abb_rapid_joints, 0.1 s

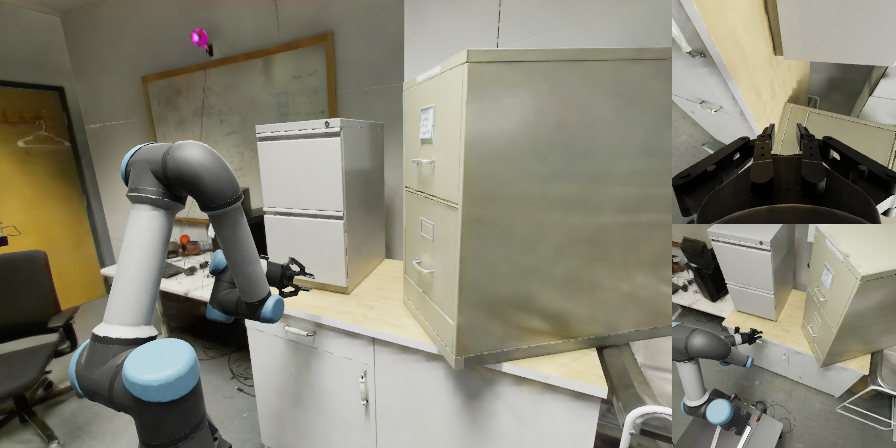R joints -171 -64 137 -221 -128 -78, 516 68 165, 76 -49 -42, 43 -10 90, 30. Camera -253 -555 592, 81 53 -24, 54 -84 -5
MoveAbsJ [-170.6,-64.0,137.0,-221.0,-127.5,-78.1], vmax, fine, tool0;
g_MoveTo 30.0;

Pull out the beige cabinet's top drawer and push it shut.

MoveAbsJ [-175.3,-73.8,136.5,-212.0,-124.7,-78.7], vmax, fine, tool0;
g_MoveTo 30.2;
